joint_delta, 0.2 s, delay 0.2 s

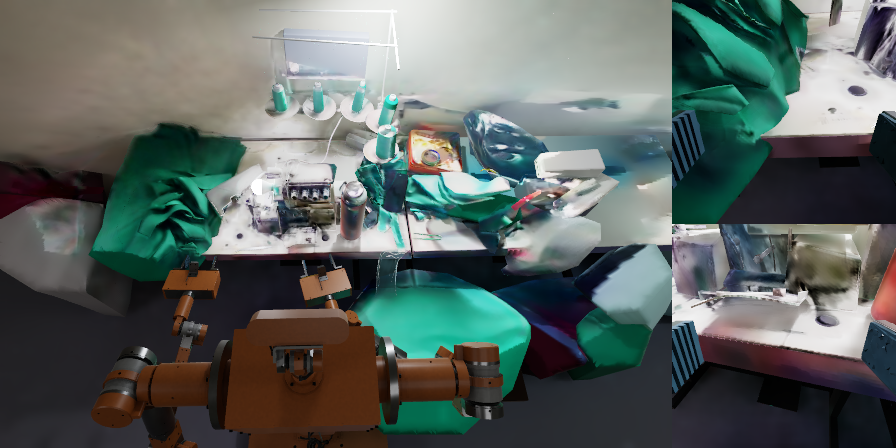R joints 111 -87 -147 -94 -40 52 60, 459 -13 53, 94 24 -25, 25 -97 0, 88. L joints -64 -88 104 -129 22 39 -17, 458 389 78, 92 0 -39, -2 -100 -4, 88. Camera -120 -44 1336, 50 -3 -87, -2 -100 2

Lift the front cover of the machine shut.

R503499499512489489516461
